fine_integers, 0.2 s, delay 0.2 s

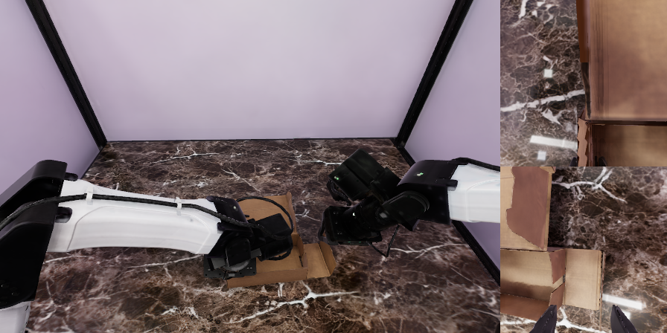R 241 -169 99, 33 26 -91, 11 -97 -23, 44. L 218 59 31, 41 15 -90, 10 -99 -12, 9. Camera -87 1 580, 76 0 -65, 0 -100 -1
24097,-16946,9947,-28439,-975,-5101,4426,21806,5876,3128,-29334,-1030,-6411,943

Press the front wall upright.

24081,-16932,9945,-28448,-975,-5092,4446,21811,5844,2919,-29240,-1051,-6403,844
